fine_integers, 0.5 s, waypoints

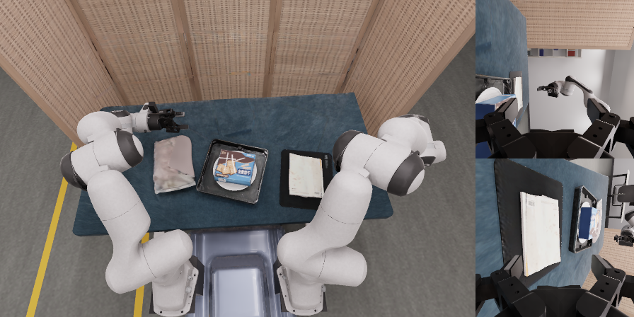R 398 -477 145, 8 84 -53, 3 53 84, 85. L 599 223 215, 2 -100 1, 0 1 100, 85. Camera -126 -23 1209, 47 1 -88, -1 -100 -2
39781,-47743,14458,1030,27066,14894,8497,59938,22338,21530,15650,205,143,8462

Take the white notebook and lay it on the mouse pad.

39862,-46639,15181,1224,26758,15513,8471,59927,22364,21530,15646,205,140,8493
